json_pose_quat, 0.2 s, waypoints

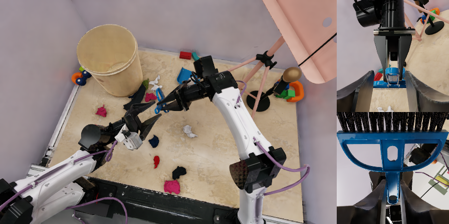R 357 68 207, -22 82 -52, -61 -53 -59, 18. L 322 88 235, 53 -83 19, -60 -52 -61, 44. Camera 150 5 751, 32 7 -94, 19 -98 0
{"right": {"position": [0.357, 0.068, 0.207], "rotation": [0.420, -0.839, 0.239, 0.249], "gripper": 0.018}, "left": {"position": [0.322, 0.088, 0.235], "rotation": [0.129, 0.429, -0.473, 0.759], "gripper": 0.044}}

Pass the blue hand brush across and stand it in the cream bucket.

{"right": {"rotation": [0.420, -0.840, 0.238, 0.248], "gripper": 0.000}, "left": {"position": [0.322, 0.087, 0.234], "rotation": [0.133, 0.430, -0.475, 0.756], "gripper": 0.000}}
